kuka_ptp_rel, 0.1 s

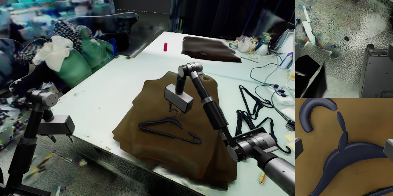R joints 156 -97 -109 -52 11 110 68, 701 -160 146, 13 -5 -99, -76 -65 -7, 77. L joints -111 -87 103 -111 -9 132 -18, 530 426 117, -1 3 -100, 3 -100 -3, 82. Torso joints 530. Base. Camera 140 1 742, 75 0 -66, 0 -100 0

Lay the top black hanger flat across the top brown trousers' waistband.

R: PTP_REL {A1 0.06, A2 -0.60, A3 1.36, A4 -0.65, A5 -1.77, A6 0.83, A7 -0.53}
R: GRIP(81.8)
